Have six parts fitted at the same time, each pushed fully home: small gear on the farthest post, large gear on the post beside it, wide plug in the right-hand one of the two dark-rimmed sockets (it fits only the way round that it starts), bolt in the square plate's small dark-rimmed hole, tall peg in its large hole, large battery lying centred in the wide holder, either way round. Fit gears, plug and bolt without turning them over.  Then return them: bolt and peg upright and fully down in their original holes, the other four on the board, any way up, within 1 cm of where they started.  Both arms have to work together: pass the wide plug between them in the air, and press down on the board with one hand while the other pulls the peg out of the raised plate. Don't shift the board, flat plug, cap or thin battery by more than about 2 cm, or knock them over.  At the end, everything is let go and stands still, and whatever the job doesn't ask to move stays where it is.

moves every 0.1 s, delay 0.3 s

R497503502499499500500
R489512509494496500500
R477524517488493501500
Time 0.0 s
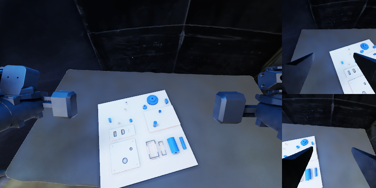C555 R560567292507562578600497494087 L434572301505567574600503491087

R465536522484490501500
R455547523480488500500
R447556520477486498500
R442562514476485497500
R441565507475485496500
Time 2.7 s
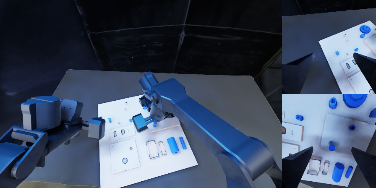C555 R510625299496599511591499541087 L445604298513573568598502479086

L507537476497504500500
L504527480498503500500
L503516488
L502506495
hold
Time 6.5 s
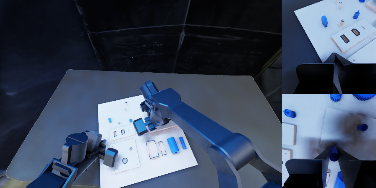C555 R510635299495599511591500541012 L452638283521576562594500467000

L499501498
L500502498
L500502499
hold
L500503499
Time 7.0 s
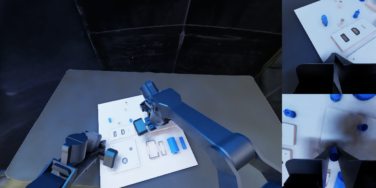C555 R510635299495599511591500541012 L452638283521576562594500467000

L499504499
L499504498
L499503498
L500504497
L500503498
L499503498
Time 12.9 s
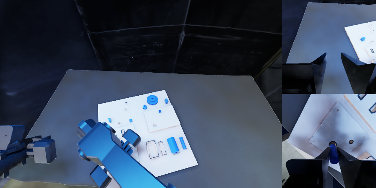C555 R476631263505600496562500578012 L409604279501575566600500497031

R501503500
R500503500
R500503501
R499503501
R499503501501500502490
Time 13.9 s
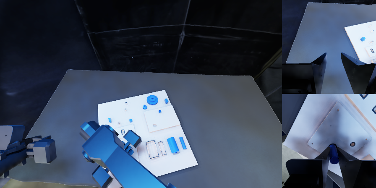C555 R477634263502600498563500578012 L409604279501575566600500497031

R500504500
R500503500
R500502500
hold
hold
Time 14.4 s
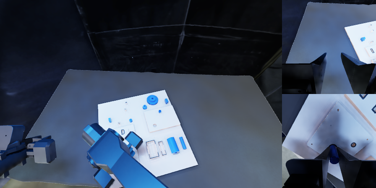C555 R477635263498600502563500578012 L409604279501575566600500497031

R501502500
R501502500
hold
hold
R500502500
R500500500
R500499499
R500499499500500500518
R500500500500500500518
R500500500500500500516
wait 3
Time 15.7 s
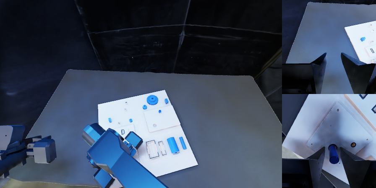C555 R477635263498600502563500578030 L409604279501575566600500497031

hold
R500491500
R501481500
R501474502
R502472505
R504474511501503501500
R506477516501505501500
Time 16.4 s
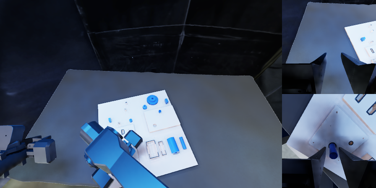C555 R477631263498600502563500578028 L409604279501575566600500497031

R504488512501504501500
R501496504
hold
hold
R503501507500502500500
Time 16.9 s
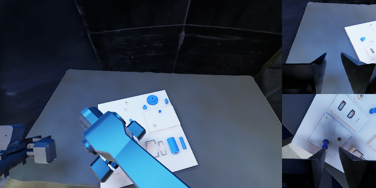C555 R479620268497600503566500575028 L409604279501575566600500497031

R512504527501507501500
R525508552502515502500
R540511571503521503500
R553512579504524503500
R563513577505524503500
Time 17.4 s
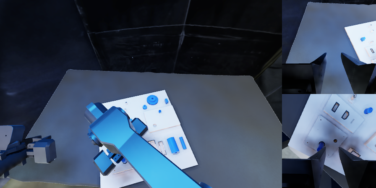C555 R480621272497600503569500572028 L409604279501575566600500497031

R566513567505523503500
R558511551504518502500
R538506531503511501500
R515503512501504500500
R502500502
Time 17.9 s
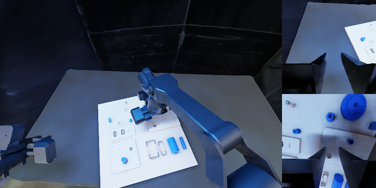C555 R511629310495599513593500537028 L409604279501575566600500497031

hold
hold
hold
hold
R500505501
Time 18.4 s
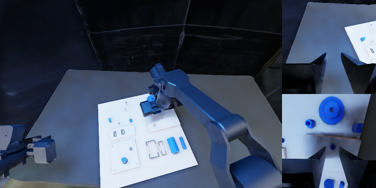C555 R517630315496599514595500531028 L409604279501575566600500497031

R500510502
R500512501
R500511500
R500507500
R500504500
R500501500501501501472
R500501499500501501472
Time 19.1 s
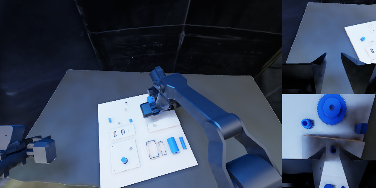C555 R517634315496599514595500531028 L409604279501575566600500497031

R499500500500500500487
R500500501500500500492
R500500500500500500492
R501501500500500500492
R500495500
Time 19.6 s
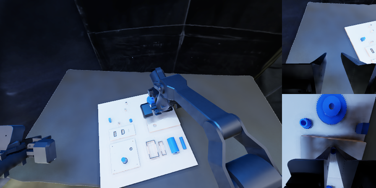C555 R517635315495599515595500530009 L409604279501575566600500497031

R500490499
R500487500
R500486500
R497485498
R494484495500499500492
R488485491499496500492
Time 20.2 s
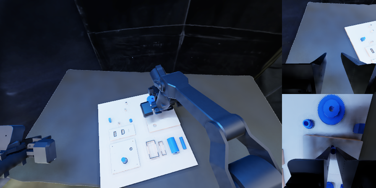C555 R517632315495599515595500530009 L409604279501575566600500497031

R485487488499495500492
R490492493500497500492
R496497498
hold
hold
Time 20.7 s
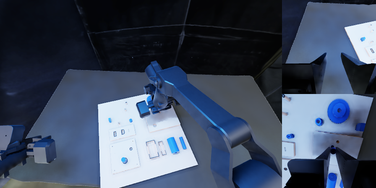C555 R513625312495599514594500534009 L409604279501575566600500497031

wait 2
R491501493499497500492
R470505474498491499492
R447511449496482497492
R436514428495477497492
R442515420495476496492
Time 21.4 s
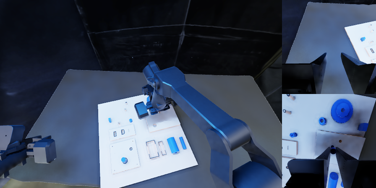C555 R512624311495599514593500536009 L409604279501575566600500497031

R457513428496479497492
R476509452498486498492
R492503481499494499492
R499500497
hold
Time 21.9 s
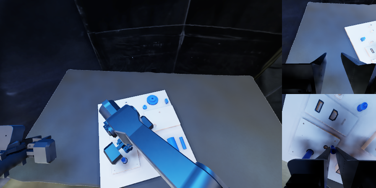C555 R484631277497600504573499568009 L409604279501575566600500497031

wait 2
R500502500
R500504501
R500505500
R500504500
R499503500
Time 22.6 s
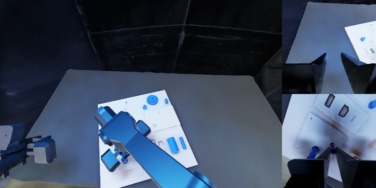C555 R483631274497600503571499570009 L409604279501575566600500497031

R499503500
R499503500
R499502501
R499502501503500502492
R500503500504500504492
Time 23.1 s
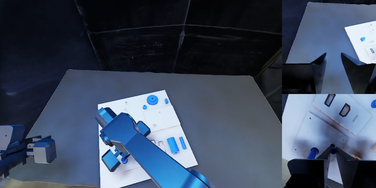C555 R483633274497600503571499570009 L409604279501575566600500497031

R501504500505500505492
R501504500505500505492
R500503499504500504492
R500504499
R500503500
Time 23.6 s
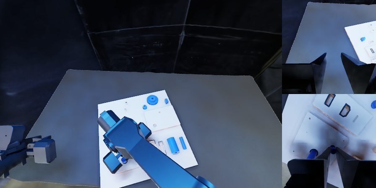C555 R483635274493599509571499570009 L409604279501575566600500497031

R500503500
R500503500
R500502500
R500502500
R500502500
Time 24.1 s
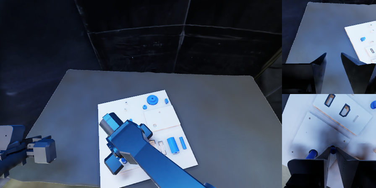C555 R483635274490599512571499570009 L409604279501575566600500497031

R500502500
R500502500
R500502500
R500502500
R500500500
R500499500
R500499500500500500516
R500500500500500500516
R500500500500500500515
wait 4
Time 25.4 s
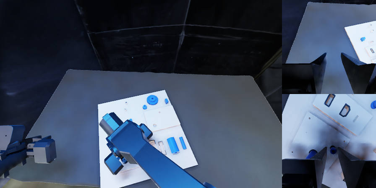C555 R483635274490599512571499570024 L409604279501575566600500497031

hold
R500492500
R500484500
R502480506501502501508
R504482512501503501508
R503490509
R500496503
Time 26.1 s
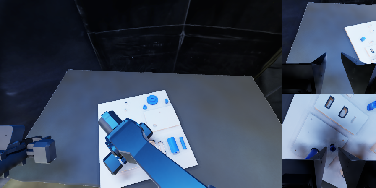C555 R483633274490599511571499570024 L409604279501575566600500497031

hold
hold
hold
R503500509500502501500
R511500531502507502500
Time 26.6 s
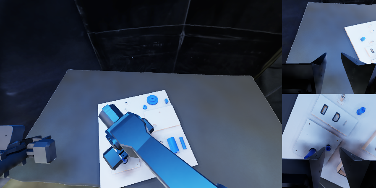C555 R484628277490599513573499568031 L409604279501575566600500497031

R526499560504513504500
R542500581506518505500
R559501591507521505500
R572502589507521504500
R577502577507519503500
R570502558506516502500
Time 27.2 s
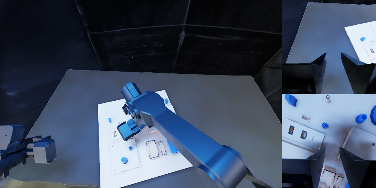C555 R494628297488597519583499556031 L409604279501575566600500497031

R546501534504510502500
R518500513502504501500
R502499503
hold
hold
